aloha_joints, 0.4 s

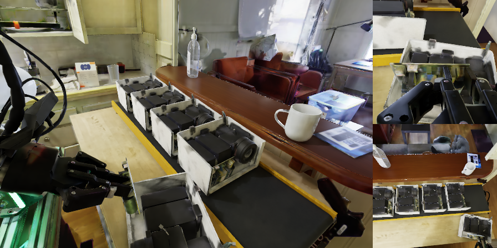R joints -44 -28 -22 -163 80 138 44, 303 -320 215, 87 -4 -49, 2 -99 12, 24. Camera 313 -607 496, 32 81 -49, 94 -35 3
[-0.768, -0.483, -0.384, -2.841, 1.395, 2.404, 0.773, 0.27]

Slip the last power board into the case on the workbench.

[-0.761, -0.392, -0.423, -2.835, 1.482, 2.350, 0.758, 0.00]
